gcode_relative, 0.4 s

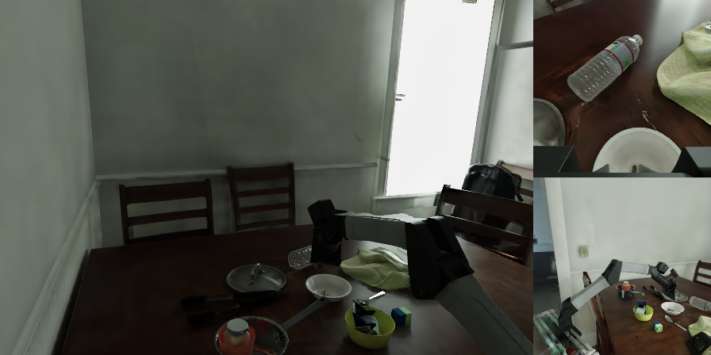R 574 -298 89, 43 -65 -63, -86 -50 -7, 32. Camera 119 568 572, 60 -77 -22, -78 -62 3

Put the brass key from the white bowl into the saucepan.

G91 G1 X0.3 Y-0.2 Z2.8 A-0.1 B-0.2 C0.1 S32.0
